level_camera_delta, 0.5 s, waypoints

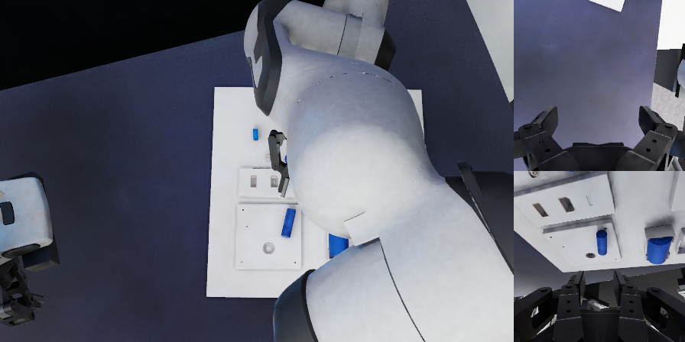R 65 885 229, -23 71 -67, 96 4 -28, 32. L -273 686 85, 2 100 -2, 30 -3 -95, 85. Camera 990, 0 96 28, 100 0 0

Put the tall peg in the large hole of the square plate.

R499539495499494496501
